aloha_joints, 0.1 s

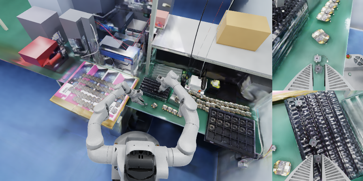R joints 6 -27 -77 -54 20 -60 53, 696 -206 118, 24 14 -96, 76 -64 10, 19. L joints 9 18 73 -47 -15 13 -63, 592 -42 38, -1 -57 -82, -100 3 -1, 29. Camera -145 30 1332, 57 0 -82, 3 -100 2
[0.158, 0.316, 1.267, -0.829, -0.270, 0.224, -1.101, 0.24, 0.105, -0.477, -1.338, -0.948, 0.347, -1.040, 0.928, 0.16]

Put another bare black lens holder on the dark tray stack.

[0.138, 0.272, 1.347, -0.728, -0.335, 0.164, -1.073, 0.25, 0.086, -0.474, -1.327, -0.939, 0.354, -1.031, 0.914, 0.06]
